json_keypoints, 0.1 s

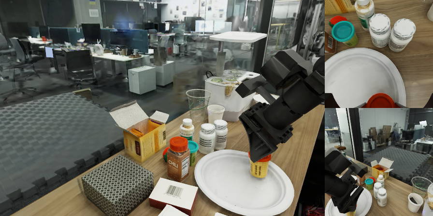R 432 -97 64, 56 -5 -83, -12 -99 -2, 47. Camera 341 381 374, 59 -71 -39, -77 -63 -1
{"arm": {"points": [365.5, -90.7, 163.9, 436.1, -63.6, 64.9, 428.1, -129.9, 63.6]}}

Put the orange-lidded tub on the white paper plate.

{"arm": {"points": [377.6, -93.4, 174.7, 458.8, -72.6, 84.2, 453.3, -129.3, 84.2]}}
